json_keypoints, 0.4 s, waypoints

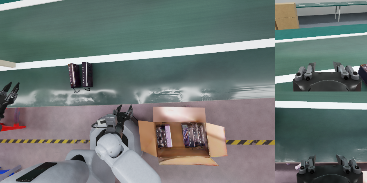R 338 -292 129, 47 -5 -88, 1 -100 6, 57. L 485 307 243, 88 -12 -47, -13 -99 0, 48. Camera 403 -503 954, 1 17 -99, -4 -98 -17
{"right": {"points": [281.5, -286.5, 234.2, 337.9, -253.9, 126.3, 338.7, -330.7, 131.0]}, "left": {"points": [380.0, 321.8, 299.5, 480.7, 273.7, 243.6, 489.7, 341.3, 243.3]}}

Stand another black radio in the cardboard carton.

{"right": {"points": [364.2, -161.2, 233.1, 429.6, -124.8, 131.5, 430.4, -202.7, 134.1]}, "left": {"points": [380.0, 321.8, 299.5, 480.5, 273.2, 243.7, 489.8, 341.3, 243.4]}}
